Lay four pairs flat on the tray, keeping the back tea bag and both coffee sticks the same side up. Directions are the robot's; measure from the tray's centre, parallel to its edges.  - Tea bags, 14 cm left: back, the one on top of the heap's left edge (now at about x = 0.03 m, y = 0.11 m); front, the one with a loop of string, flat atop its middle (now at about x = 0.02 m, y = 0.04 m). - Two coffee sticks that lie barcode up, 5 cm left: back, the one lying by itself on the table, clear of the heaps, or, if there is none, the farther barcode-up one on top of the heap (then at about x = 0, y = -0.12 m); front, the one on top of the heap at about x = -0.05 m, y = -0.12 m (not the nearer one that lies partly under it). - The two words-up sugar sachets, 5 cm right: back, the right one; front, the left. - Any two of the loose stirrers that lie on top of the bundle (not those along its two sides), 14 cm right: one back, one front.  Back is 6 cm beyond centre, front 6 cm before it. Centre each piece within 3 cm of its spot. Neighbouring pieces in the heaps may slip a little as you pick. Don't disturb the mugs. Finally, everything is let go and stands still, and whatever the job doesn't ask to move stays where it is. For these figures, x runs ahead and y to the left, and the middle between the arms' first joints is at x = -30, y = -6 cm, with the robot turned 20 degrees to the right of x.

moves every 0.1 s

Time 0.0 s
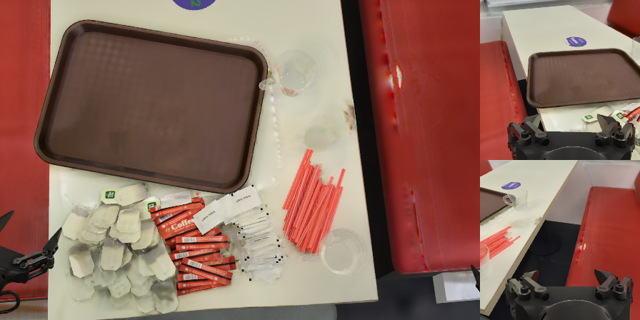C574 R600781286475560576595500531090e560759164 L410779303529557577594496467089e396737159

R495495506498497500460 L502500499499500499462
R491491512495495499460 L505501498497499498462
R480492516492491498471e548476498 L508501498496499496472
R471495517490487498490e557467499 L510500499495499495491e481490503
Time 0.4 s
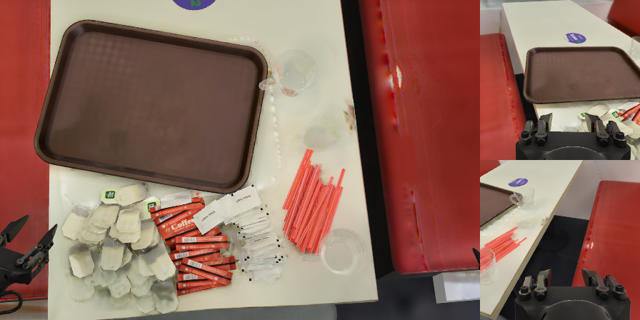C574 R597779290471563572593502536051e568756164 L412779302530559575595492469053e396738159

R466501510488485497500 L509501498494499495500e475487505
R466501509488486497500 L510504495493500496500
R465502508489486498500e586398500 L510504497493499496500
R462513499484483497500e579401521 L510504496493499497500e456466513
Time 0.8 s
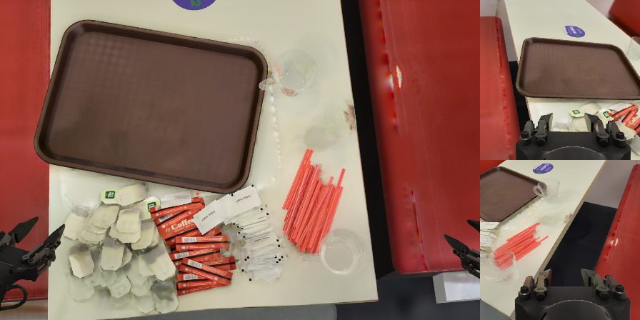C574 R581778296459574554584509553050e598728165 L415780301533564569594481473052e381729164

R461514497485482497500 L510505495492500498500
R465511500488483498500 L510505494492501499500
R465509502489484499500 L509504496492501499500e463470524
R466508503489485499500e530457558 L509504496492500499500e463470527
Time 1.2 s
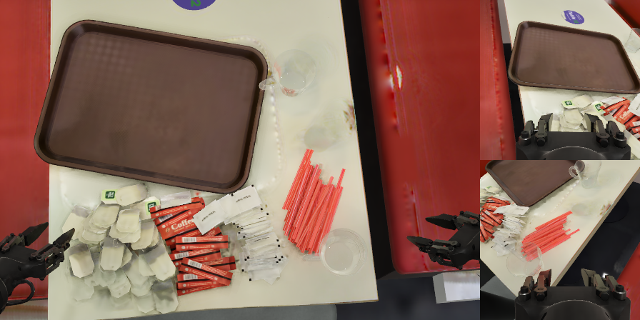C574 R566781296450581531571518568050e616707183 L419782299534571561594476476052e366717172

R466508502490484499500 L508505496492500501500
R466507503492483499500 L509504496492500501500
R465507502492484500500 L509503497492501501500e473478533
R465507502492484500500 L509504496492501502500e473478536
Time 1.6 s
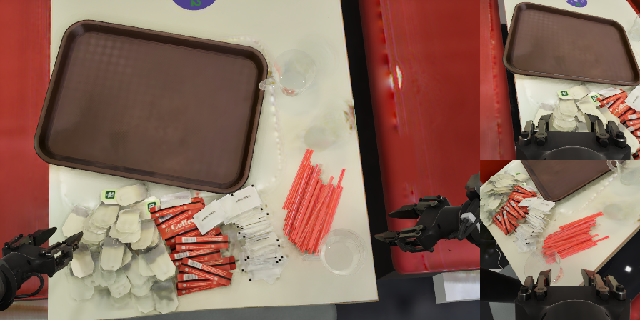C574 R552783298444582510555527579050e623695206 L422784298532579552595474480052e355709185

R466508501493483500500 L508504497492501503500
R466508501494483500500 L509503497492501503500
R466509501494483500500 L509503498493500503500e482483539
R466509501494483500500 L509504497493500503500e483479541
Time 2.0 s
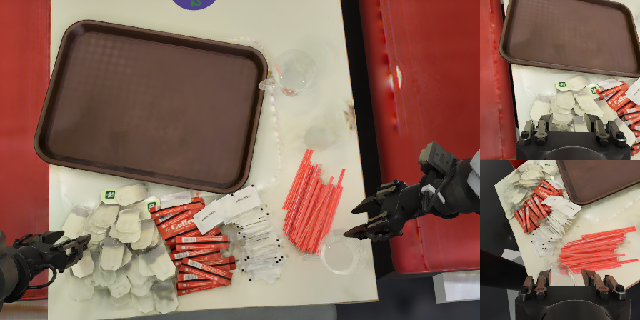C574 R540785299443582493537533587050e623686229 L425786297529585544596476483052e348704198

R466509501495483499500 L508505496493501504500
R466508501496482500500 L508504497493501504500
R465507502498482501500 L508504497493500504500
R465508503499483500500e468488556 L507504498494500504500e493484545
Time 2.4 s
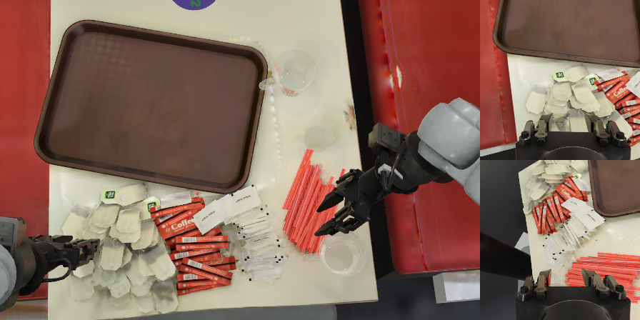C574 R525788299446580474513538592050e613682254 L429788295524591534597480486052e344698217

R464508502499482500500e465488553 L507505498493500505500e496484547
R467508501500482498500 L506506498493500505500
R466509502501483498500 L506505499494500505500
R464508502502482499500 L506506498494500506500
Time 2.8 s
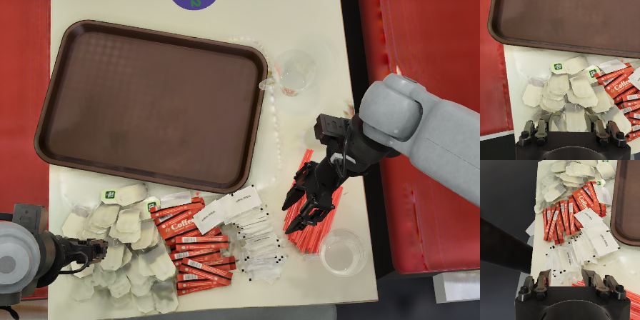C574 R512791300455581463491537592050e600679273 L432790293517595525598486488052e344692236

R464508502503482499500 L506506498494500506500
R464508502504483498500 L505506498493500505500
R464509502505484497500 L505506498494499505500
R464509501506484497500 L505506500495499506500
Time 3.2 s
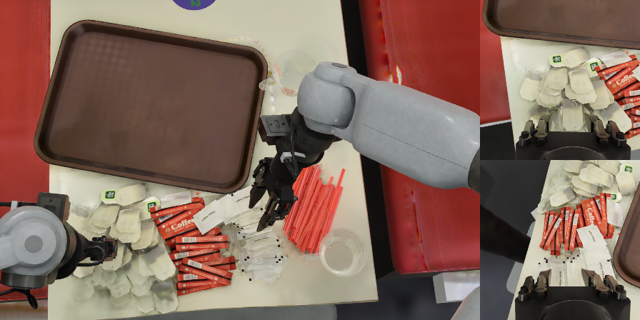C574 R501794302465584459473533590050e587679285 L434792292510598517599492490052e348688252

R464509502507484497500 L505507498494500506500
R465509502507485496500 L504507500494499506500
R477505500504491497500 L502504501497499504500
R480506499504493497500 L502503502498500503500
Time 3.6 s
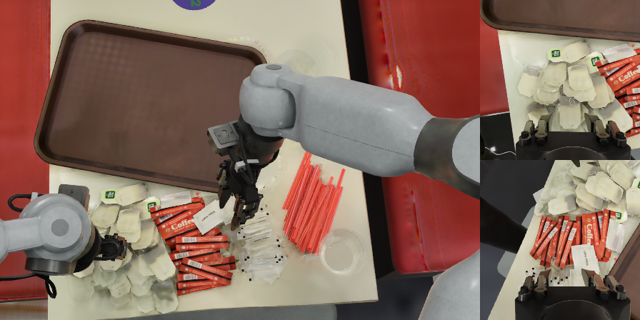C574 R489798303478590462458527587050e571678293 L436794291502600509600499491052e355685267

R482508502505492497500 L502505499496499503500
R480507500504491497500 L502505501497499503500
R485505500503494498500 L500503501498500503500
R488506500502497499500e490510504 L500503500
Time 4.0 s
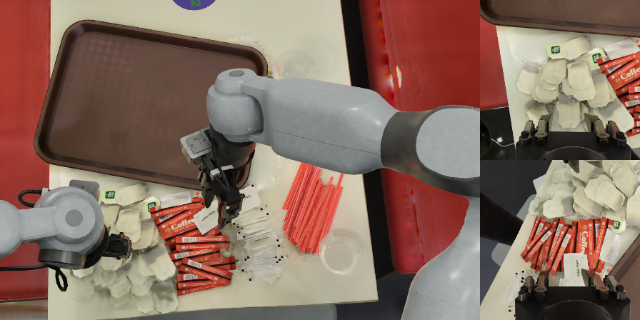C574 R483801304485592465451524584050e563678297 L437796291498600505600502492052e358684273

R491507500e495512503 L501503501e501505503
R491506498500499500500 L500503501
R493505499 L500502501
R494504500501499499500 L499502501499499501500
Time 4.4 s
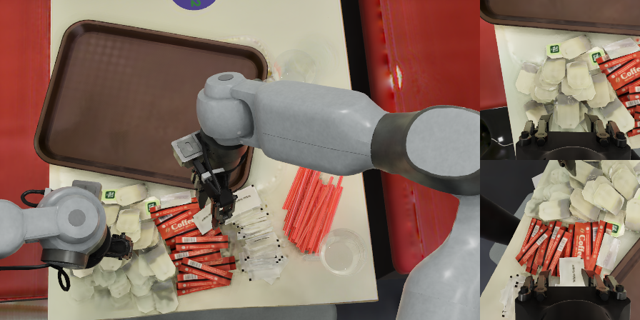C574 R481803304486593465450524583050e561681298 L437796291498600505600503492052e359685274

R495504500
R495504499500499500500e498510501 L500501501
R495504500e499511501 L500502500
R495503499500499500500
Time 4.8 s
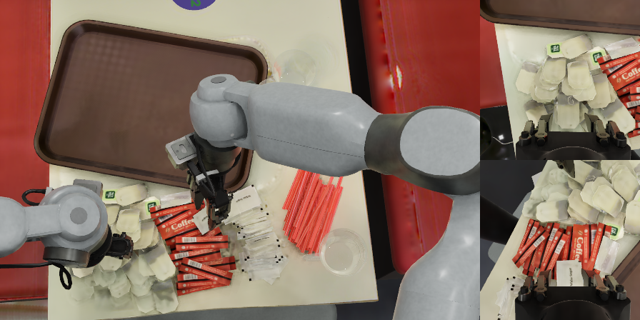C574 R479804304487593466449523583050e560684298 L437797291497600504600503492052e359685274

R498502500
R498500499
hold
hold
R499504498 L500508500498500499500
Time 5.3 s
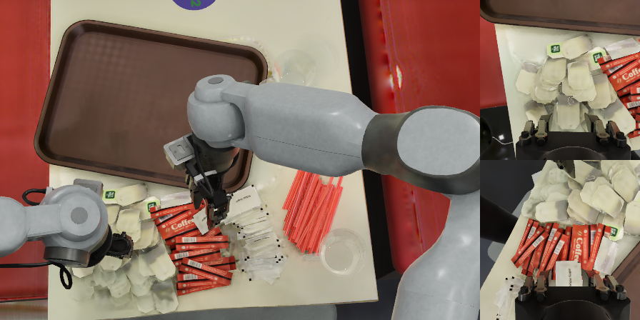C574 R479804304488593466449523583050e559684298 L437797291497600504600503492052e359685275

R499509496499500501500 L500515500496499498500
R499511497 L499514500
R500511499 L499511500
R500509500 L500508499
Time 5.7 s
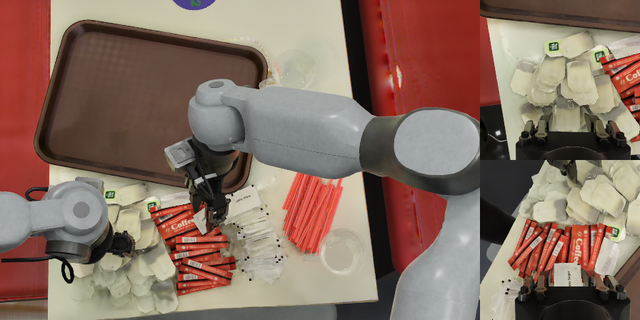C574 R478808303486593465448523583050e559686299 L437802291499600501600501493052e360687276

R500507499e503510500 L499506499
R500504499500500500483e504508500 L500503499500500500478
R499501501500501500483 L500501499500500500478
R501501500500500500489 L498501499500500500485
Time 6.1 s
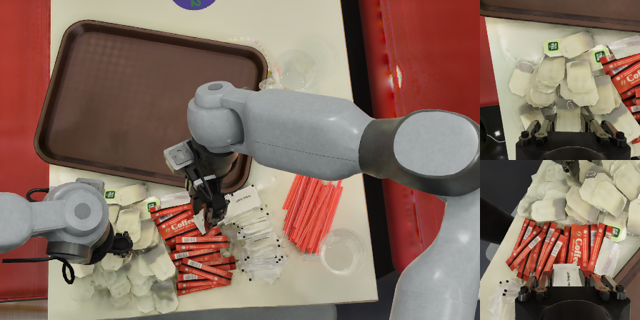C574 R478809303487593466448523582042e559689299 L438803291499600501600501493038e360688276

R501501500500500500492 L499501499500500500493
R501501499500500500492 L499501498500500500493
R501501499500500500492 L499500498500500500493
R500496498 L499499494
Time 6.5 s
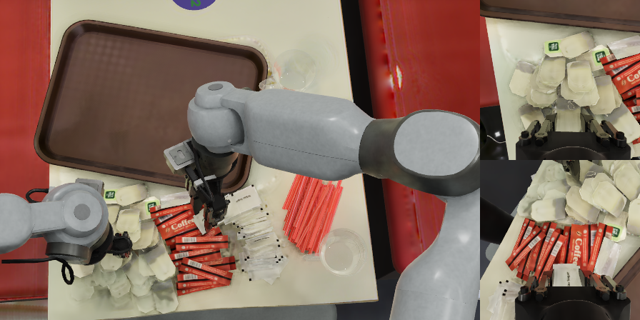C574 R478809303487593466448523583041e559688299 L437804291499600502600501493038e360688276

R500491497 L499498490
R500480497 L499494489
R499475500 L500492492
R498475502 L501491496e496504494
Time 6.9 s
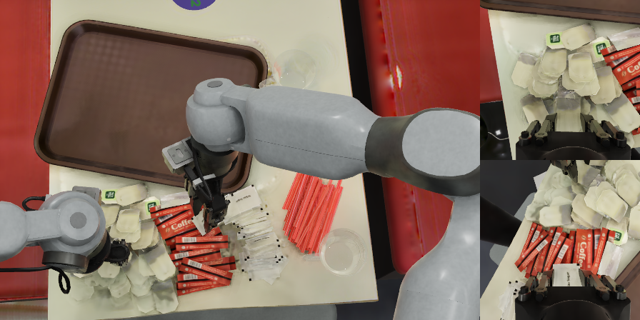C574 R478803302487593465448524582041e561685298 L436802288498600501600502493038e359687274

R499483501 L501494498e497505495
R499491501 L502491499
R500497501 L502488500
R500498501 L502488502
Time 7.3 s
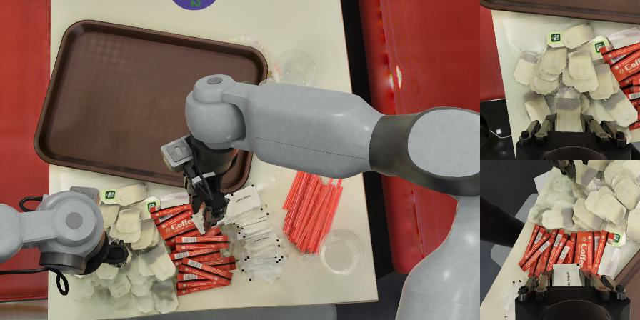C574 R478800302487593465448523582041e561683298 L436799287499600501600502493038e357688272

R499498501 L502490502
R499498501 L501492502
R499498501 L501493502
L501493501
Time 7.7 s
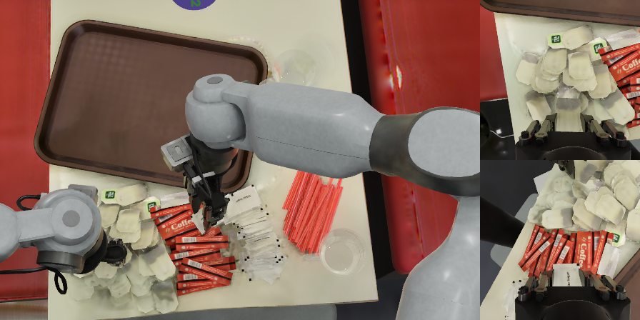C574 R478800302487593465448523582041e561683298 L436796287499600501600501493038e357687271

L502493502
L502493502
L501494502
L501496501
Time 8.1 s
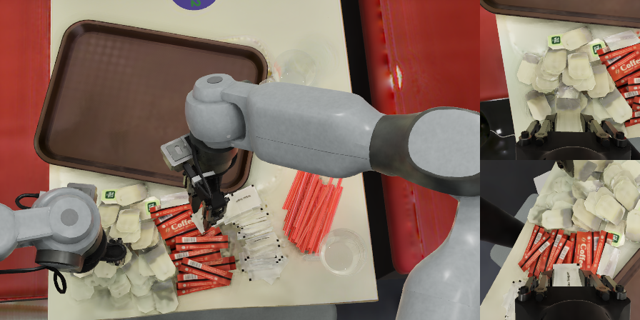C574 R477799302487593466448523582041e561683298 L437794287499600501600501493038e356686270

L501498501
L501498501
L501498501
L501498501
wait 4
R499496504501502501504 L498497508500499500504
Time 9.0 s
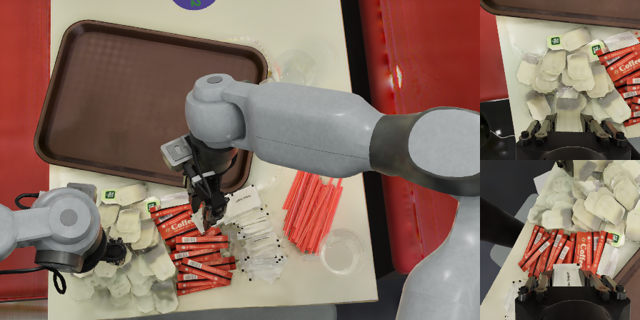C574 R477799302486593466449523583041e562683298 L437793287499600501600501493038e356686270

R497491507501503501500 L495494516
R494493514502505502500 L491496528501497501500
R492496520503506503500 L489499533502495501500
R492500522503507503500 L489502535502495500500
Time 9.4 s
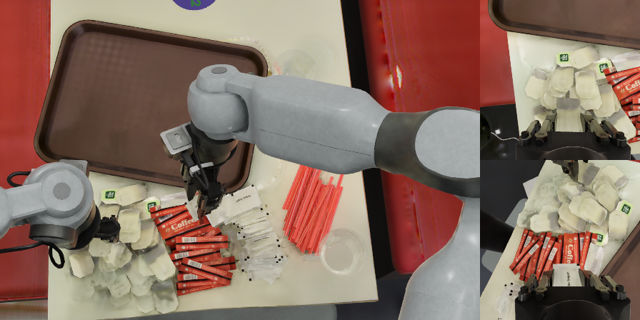C574 R475797308481594470454519587041e563682297 L434792297499600502600502497038e356685270

R491503521503507503500 L490503534501495500500
R491505520502507503500 L489504534501495500500
R492506520502507503500 L490504534502495500500
R492507520503507503500 L489505533502495500500
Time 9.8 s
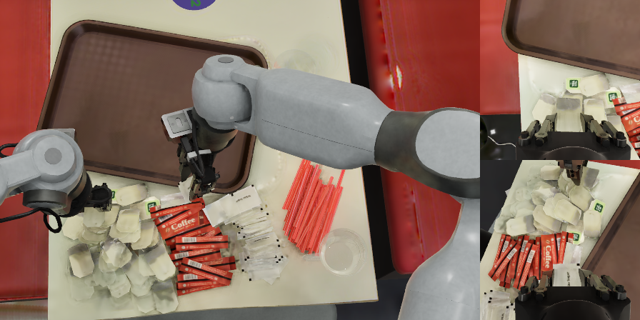C574 R471798316476594475461514591041e563685297 L430793309499600504600501504038e357684271

R492507519503507503500 L490506532501496500500
R492507519502507503500 L489507533501495500500
R492508519502507503500e497505501 L489507533501495500500
R492509519502507503500e497505501 L489508532501495500500
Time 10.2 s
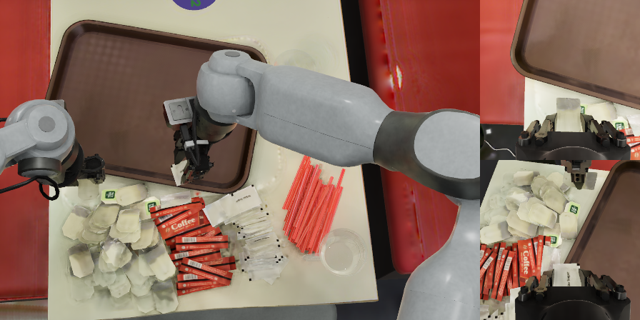C574 R467800326468593483471508595041e563688298 L426796323499600505599501511038e360685275

R493510518503506502500 L490508532501495500500
R492511518503506503500 L489509532501495500500
R491510517502506503500 L489509533501495500500
R492510517502507503500 L489510532501495501500
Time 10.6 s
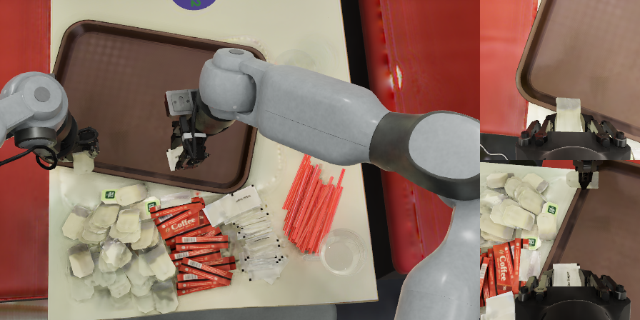C574 R464803333464593489478503598041e563691298 L423799334499600506599500517038e362686279

R491511518502507503500 L490510532502496501500
R491512516502506503500 L490512531501496500500
R492512516502506503500e495508501 L489513530501495500500
R495508508501504502500e496502501 L493508519501497500500
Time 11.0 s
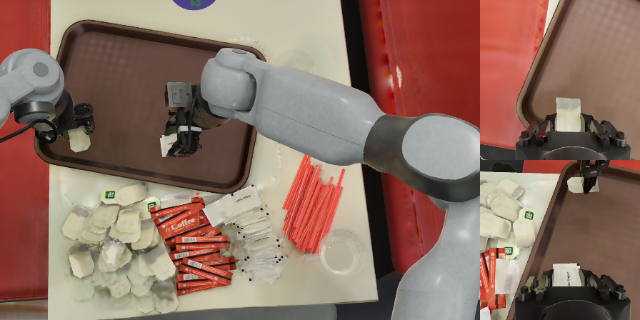C574 R460807341459591496489499599041e561696298 L419803347498600508597500523038e367688284

R498509507501503501500 L495508515501498500500
R497510509502503501500 L495510517501498500500
R496510508502503501500 L494510516501497501500e505512506
R496507504501503501500 L495507512e503512503
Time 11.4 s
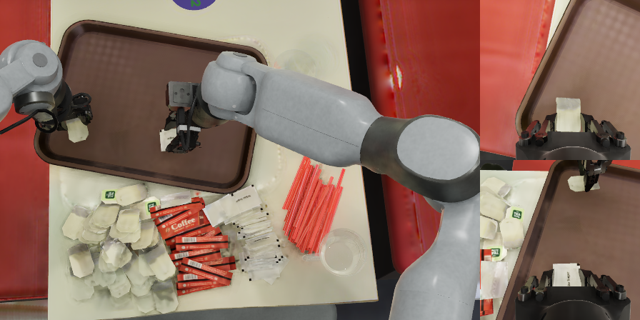C574 R460810344458591500492496600041e561698298 L417806352498600509597500526038e369690286

R497506503 L498508508
R498507502 L498508507
R498507502 L499508506
R498506501 L499506505
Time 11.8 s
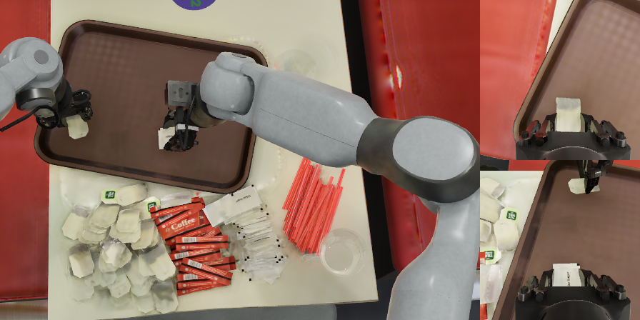C574 R458811346457590502495496600041e559699298 L417809355498600509596500527038e370693288

R499506501500500501500 L499506504
R500506501 L499505504500499500500
R501506501e497498501 L499505503
R501505502e496497501 L500505504
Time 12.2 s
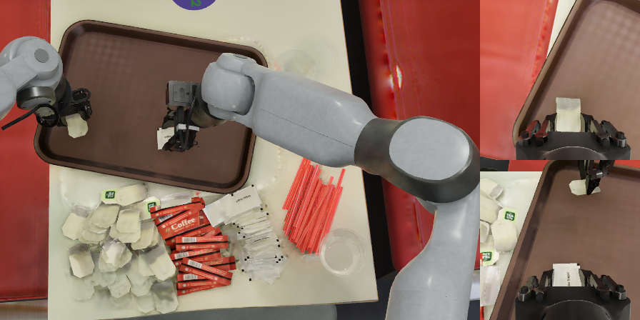C574 R458813346456590501495496600041e559700298 L416811356497600509596500528038e371693288

R501504502 L501504503
R501502501501501500514 L501503502500500500514
R501502500500501500512 L501502501500500500513
R501502498499500499508 L501501501500501500509
